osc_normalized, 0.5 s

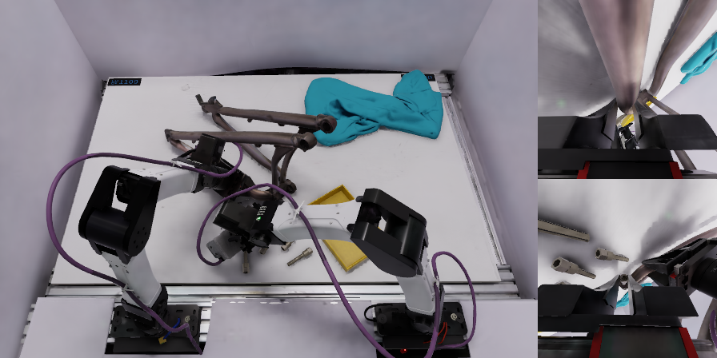R 249 67 44, 46 19 -87, 64 60 48, 17. L 336 93 30, 35 -43 -83, 66 -52 55, 30. Camera -176 24 953, 51 1 -86, 0 -100 -2

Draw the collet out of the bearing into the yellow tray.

[-0.018, 0.027, 0.009, 0.014, -0.003, 0.004, 1.00, -0.007, 0.001, -0.004, 0.000, 0.000, 0.000, 1.00]
